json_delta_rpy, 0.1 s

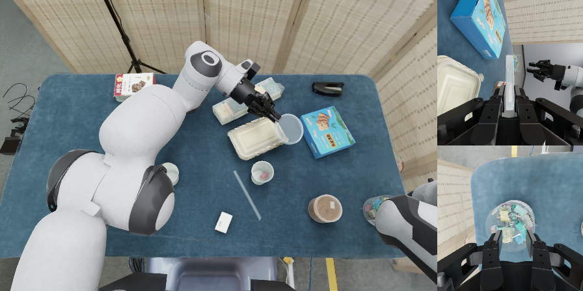R 337 -536 129, 1 -19 -98, -5 98 -19, 33. L 602 -189 148, -50 -81 -29, -15 -25 96, 12. Camera 244 -36 821, 35 2 -94, 6 -100 0

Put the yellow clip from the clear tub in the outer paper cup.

{"right": {"position": {"x": -1.2, "y": -2.9, "z": -0.3}, "rotation": {"roll": -0.2, "pitch": 0.1, "yaw": -0.3}}, "left": {"grip": 0.00}}
